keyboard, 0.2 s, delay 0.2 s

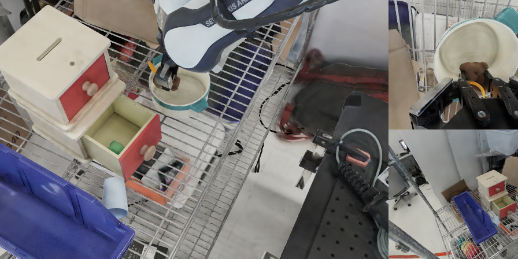R -52 814 589, -17 99 -2, -35 -7 -94, 33. Camera 864, 0 87 50, 100 0 0

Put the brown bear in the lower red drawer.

> a15 r10 s23 i2 e5 x32
